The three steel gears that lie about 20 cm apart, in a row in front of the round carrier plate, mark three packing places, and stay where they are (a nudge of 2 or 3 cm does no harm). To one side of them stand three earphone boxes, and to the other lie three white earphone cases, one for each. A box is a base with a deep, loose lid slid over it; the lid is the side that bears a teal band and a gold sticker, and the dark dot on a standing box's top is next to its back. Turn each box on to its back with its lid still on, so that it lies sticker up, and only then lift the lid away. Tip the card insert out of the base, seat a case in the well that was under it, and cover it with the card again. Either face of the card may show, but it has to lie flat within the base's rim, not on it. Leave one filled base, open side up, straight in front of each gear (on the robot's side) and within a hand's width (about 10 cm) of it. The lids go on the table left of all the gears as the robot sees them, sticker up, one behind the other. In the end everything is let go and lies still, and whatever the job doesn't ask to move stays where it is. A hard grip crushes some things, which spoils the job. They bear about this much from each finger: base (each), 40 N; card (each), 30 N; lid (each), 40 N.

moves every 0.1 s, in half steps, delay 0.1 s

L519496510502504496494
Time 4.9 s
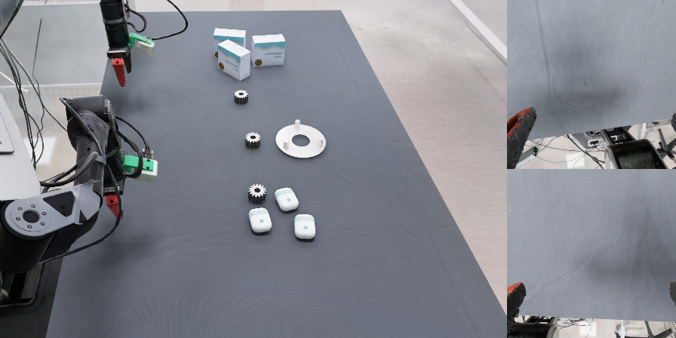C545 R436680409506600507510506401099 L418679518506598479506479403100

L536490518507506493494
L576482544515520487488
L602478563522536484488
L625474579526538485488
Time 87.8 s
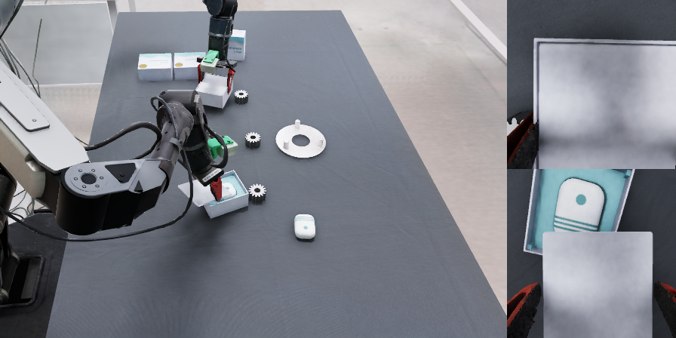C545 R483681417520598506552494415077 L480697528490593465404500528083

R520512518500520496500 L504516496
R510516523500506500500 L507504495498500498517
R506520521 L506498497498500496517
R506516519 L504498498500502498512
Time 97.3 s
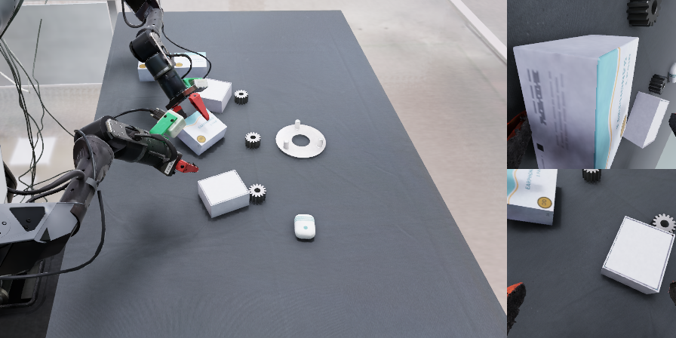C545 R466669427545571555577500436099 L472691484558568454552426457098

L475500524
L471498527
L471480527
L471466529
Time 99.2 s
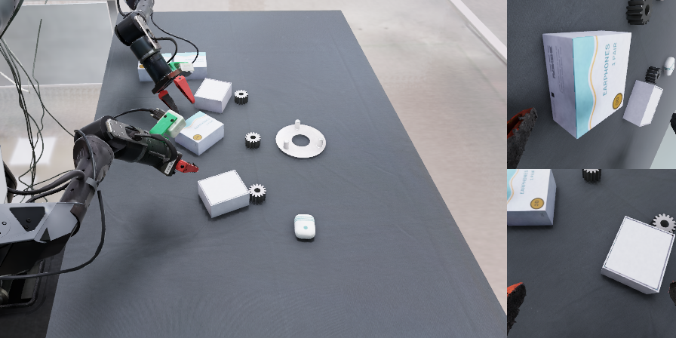C545 R466669427545571555577500436099 L462683491558567453552426457099

L516452498508504501500
L531456489515508508500
L553476471533516531500
L566500461549520553500
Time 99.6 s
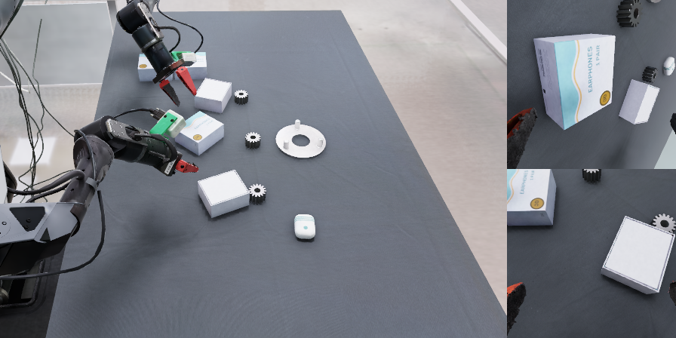C545 R466669427545571555577500436099 L464678492550576458557435450099

L569504459547510569500
L548510459538496580500
L523520470524492563500
L509524473512492541500
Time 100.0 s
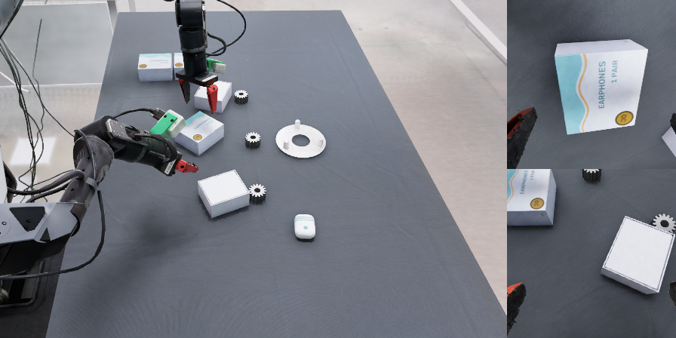C545 R466669427545571555577500436099 L473681488503599483575486436099

L495526485506498523500
L499528492501500508500
L494518495
L494510497
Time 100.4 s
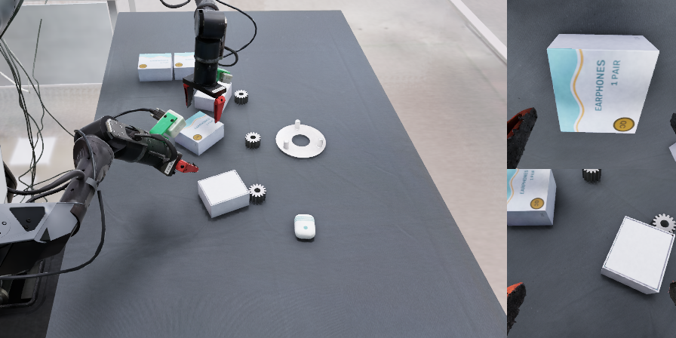C545 R466669427545571555577500436099 L474685486490599487578500437099

L498506498
L500504498
L500504498
L498506498
L498504498
hold
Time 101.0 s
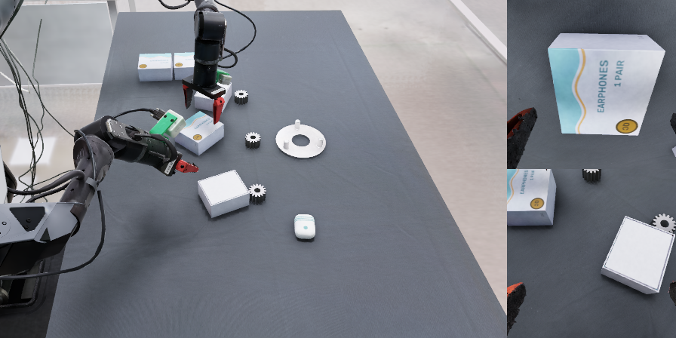C545 R466669427545571555577500436099 L473685486489599487578500437099

hold
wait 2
L498508498
L498514496
L495526491500498502500
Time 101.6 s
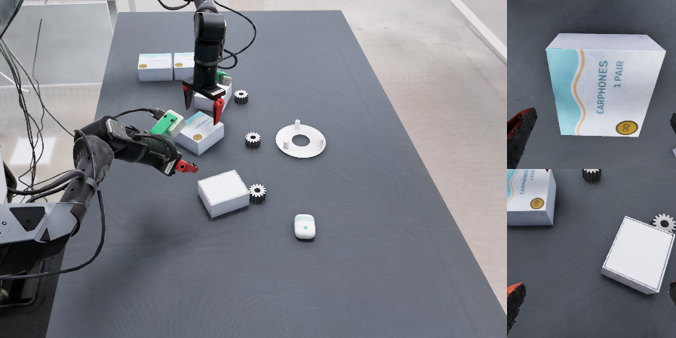C545 R466669427545571555577500436099 L473686486489599487577500437099

L493532489
L491536491
L491536493
L495536493
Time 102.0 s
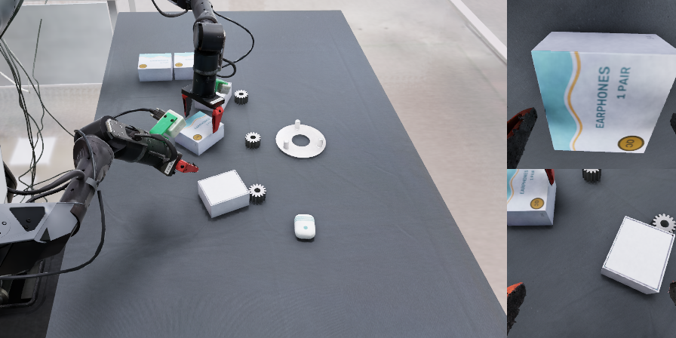C545 R466669427545571555577500436099 L472693484489599487578500437099

L497536494
L496526496
L498516498498500500500
L500506498498500498494
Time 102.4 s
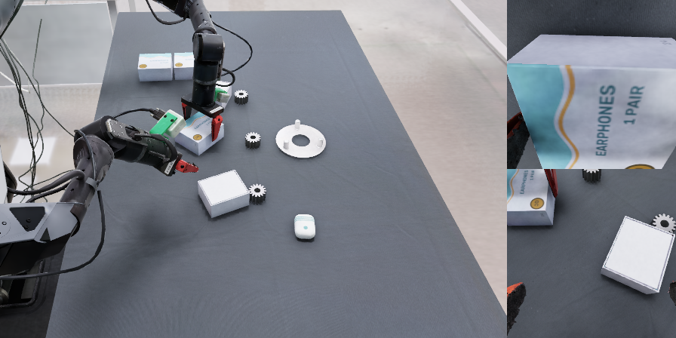C545 R466669427545571555577500436099 L472698483489598487578500437099

L500502500500500498494
L500502502500500500488
L500500502500500500488
L500500500500498500489
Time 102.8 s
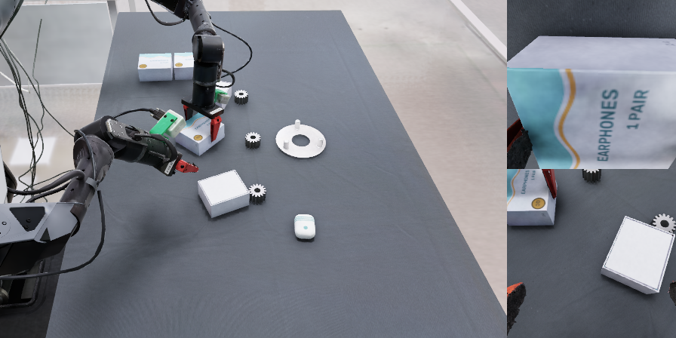C545 R466669427545571555577500436099 L472699483490599486578499437090

L500500500500500500491
L500500500500500500494
L502482502500500500494
L506466503500500498504
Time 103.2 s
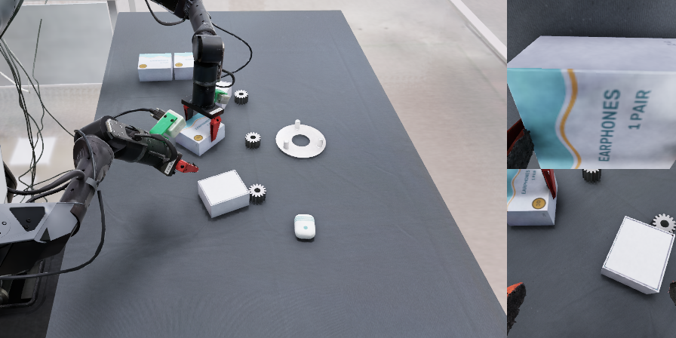C545 R466669427545571555577500436099 L472699483490599486578499437089

L506440501
L508422503
R494506519502498500500 L505422507
R488512539504496500500 L501432510
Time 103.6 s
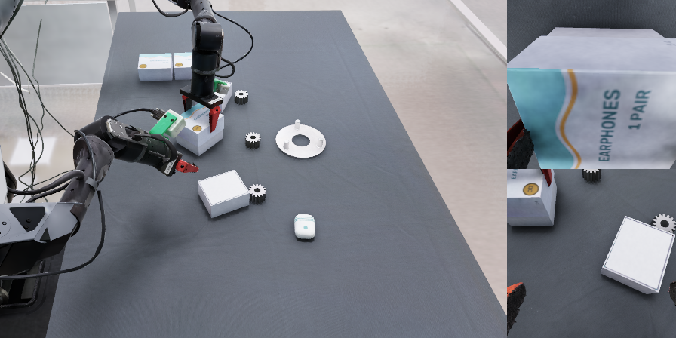C545 R466669427545570555577500436099 L472687483490598486578499437089

R483522587511492495500 L476456536500508500500
R483530625517488492500 L456474562500518500500
R478538655523488490500 L432488596498528498500
R479540663523492488500 L416496614496536496500
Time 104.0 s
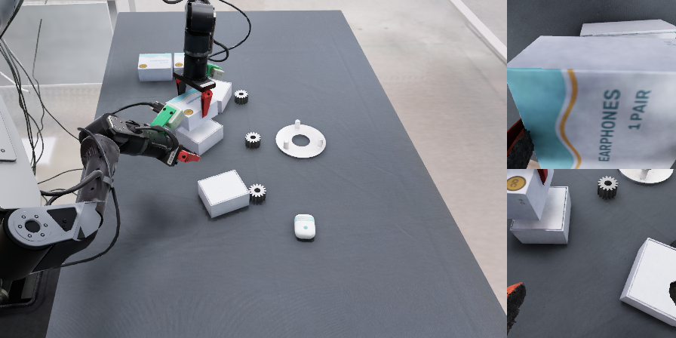C545 R466673445549562562579499439099 L464680491489598485569497427089

R479538663525498487500 L409498621497538494500
R482534659527502487500 L407500623497538494500
R487534623519502492500 L405500621499538494500
R493532588512502497500 L405500621498536496500
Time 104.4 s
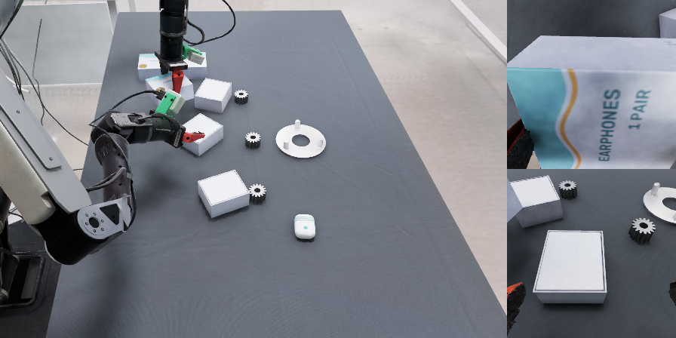C545 R466680470556547569578499437099 L446680512490598485543491410089

R503524551508502499500 L403502619502528500500
R507520527 L403502619504520502500
R503510512 L400504618508514505500
R502504504 L399504620510510505500
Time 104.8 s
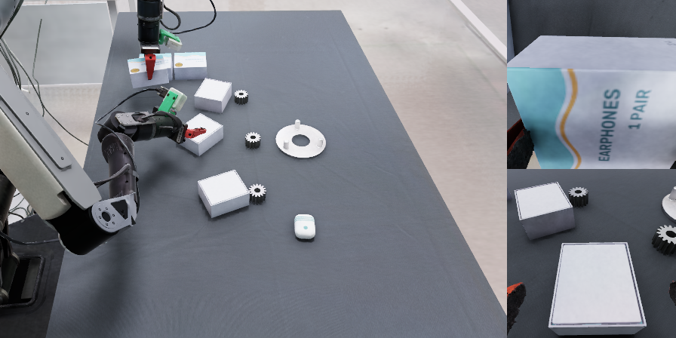C545 R467683476557545569577500436099 L430680531488599488526491404089

R500500504 L398504618509510507500
L396502618509510507500
L405516601509510507500
L417528584507510507500
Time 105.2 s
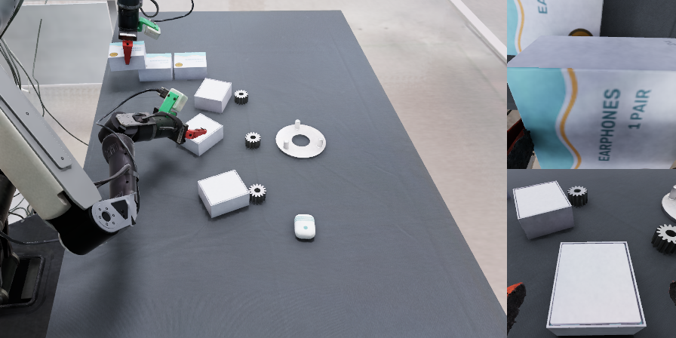C545 R467684476557545569577500436099 L411681552484599495515497401089

L447556549503506506500
L471578525502502504500
L491574509
L498556502500502500500
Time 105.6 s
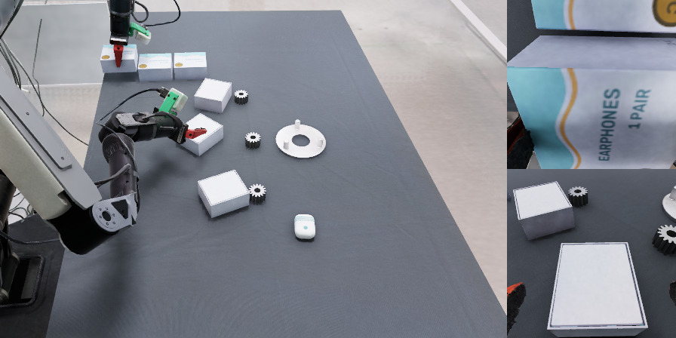C545 R467684476557544569577500436099 L403694562482598498511500401089

L502534500
L502520500
L502510500500500500514
L502506500500500500512
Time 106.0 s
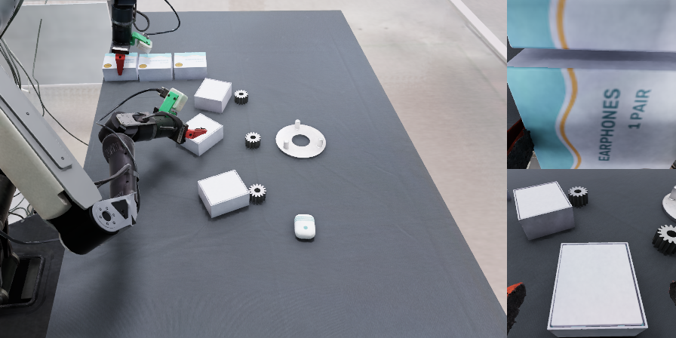C545 R467684476557544569577500436099 L404698562483599498511500401090

L500502500500500500508
hold
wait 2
R502510502505500494500 L504490500
R502520502511500489500 L506480503500500498500
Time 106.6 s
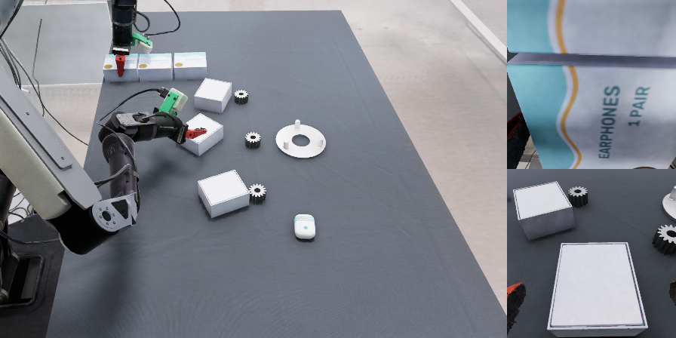C545 R467684477557543570577500436099 L404698562483599498511500401099

R502524504518500486500 L508454503
R503518508520498484500 L508430505500500496500
R507524513511498489500 L507420507
R510530517 L503418506
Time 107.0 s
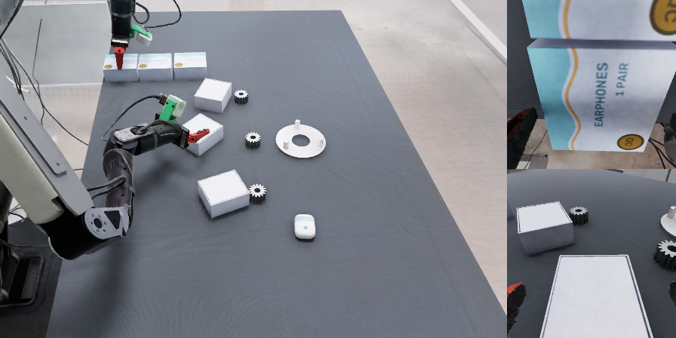C545 R469687478561527575578499437099 L404688561484599497511499401099

R512532521 L498438502502500500500
R512532523 L496456500500500502500
R512534521 L498476500
R512534521 L500488502
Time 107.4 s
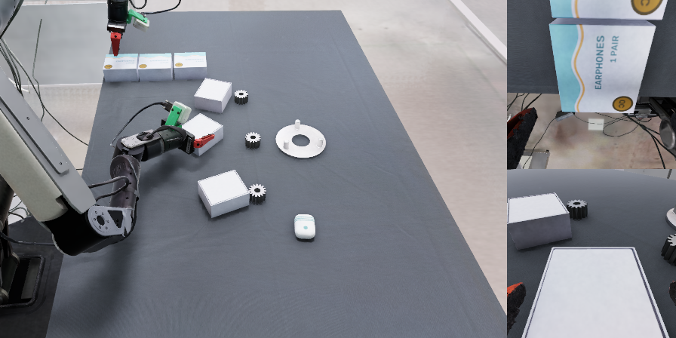C545 R472693481561527575578499437099 L404680561483598497511499401099

R509524515 L500496502
R503514510
R499506506502500500494
R500504502502500500494
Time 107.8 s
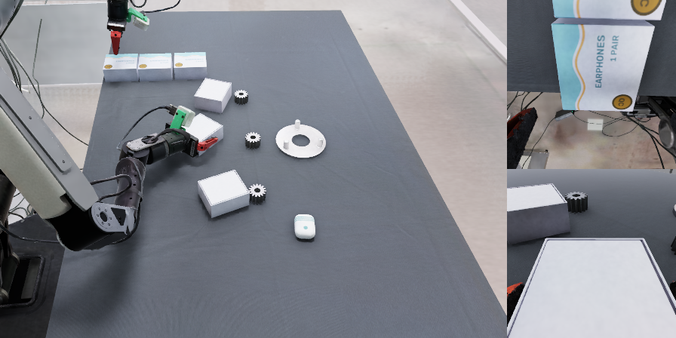C545 R473697484561527575578499437098 L404679561483599497511499401099

R500502500500500500488
R500500500500500500488
R500500500500500500488
R500500500500500500490
